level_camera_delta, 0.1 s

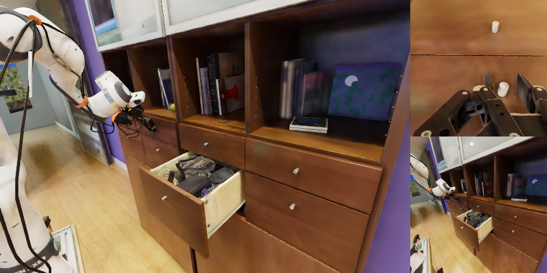R -300 312 985, 37 85 39, -73 0 69, 36. Camera 238, -3 35 93, 100 8 0

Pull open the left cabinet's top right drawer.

R500500500500500500500
